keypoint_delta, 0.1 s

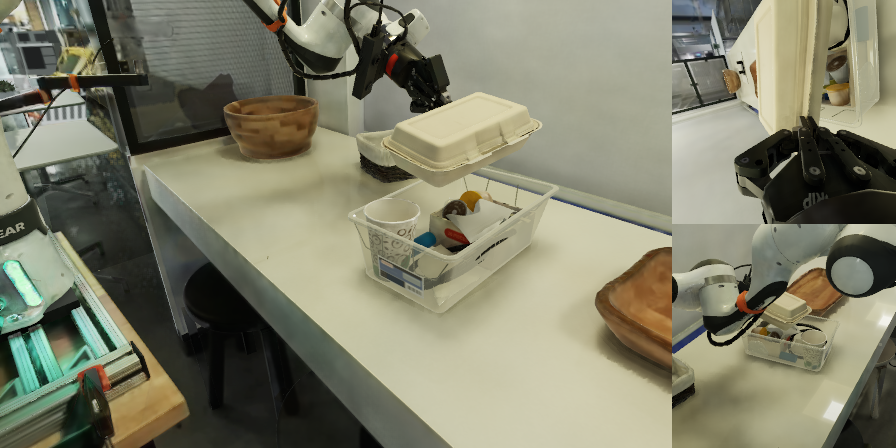R 203 177 785, 51 50 -70, -15 86 49, 6. Camera 407, -2 46 89, 100 5 0

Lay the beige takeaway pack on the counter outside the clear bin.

R457502508505500506506490498
